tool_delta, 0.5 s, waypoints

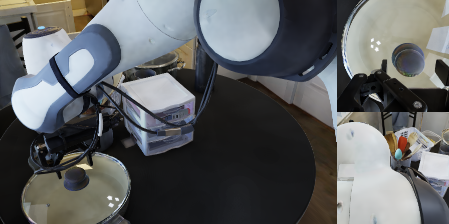R -226 555 571, 1 100 -1, -83 1 -56, 74. Camera 702, 0 56 83, 100 0 0

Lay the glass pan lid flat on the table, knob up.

R490502528500499501501
